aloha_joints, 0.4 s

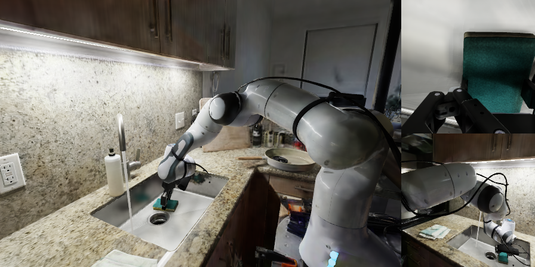R joints -29 71 11 -78 -7 157 -34, 685 -232 -150, 17 4 -98, -27 96 0, 62. Camera 122 516 474, 42 -88 -25, -90 -43 -1
[-0.498, 1.247, 0.185, -1.358, -0.129, 2.743, -0.594, 0.71]

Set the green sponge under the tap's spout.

[-0.471, 1.137, 0.182, -1.486, -0.127, 2.765, -0.550, 0.25]
